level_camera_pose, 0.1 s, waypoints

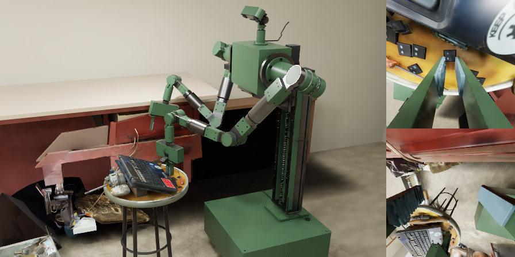R -192 781 2140, -26 96 -10, 89 28 36, 86. L -114 897 1820, 0 100 1, -71 -1 70, 15. Camera 909, 0 34 94, 100 0 0
R452695785474596490589528536086 L471724705500600501429499570015

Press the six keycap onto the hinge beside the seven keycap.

L471722705500600500428500570006
